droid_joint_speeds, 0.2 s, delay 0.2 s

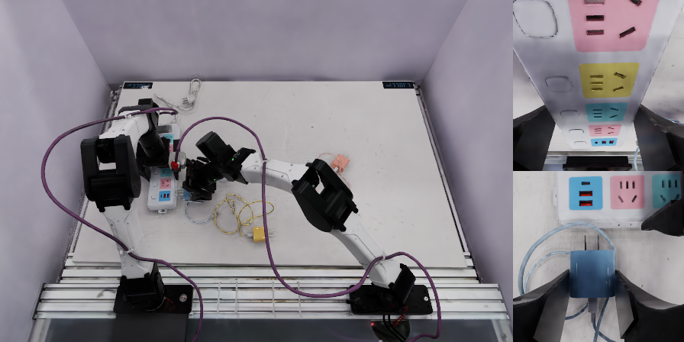R joints 53 142 113 -16 -32 -26, 305 230 46, -6 80 -60, 100 7 -2, 43. L joints 5 122 91 -59 2 0, 365 331 33, 0 -3 -100, 8 -100 3, 80. Camera -179 11 962, 52 3 -86, 1 -100 -3

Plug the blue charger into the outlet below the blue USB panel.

[0.04, 0.02, -0.12, 0.23, 0.06, 0.06, 1.00, 0.00, 0.00, 0.00, 0.00, 0.00, 0.00, 0.25]
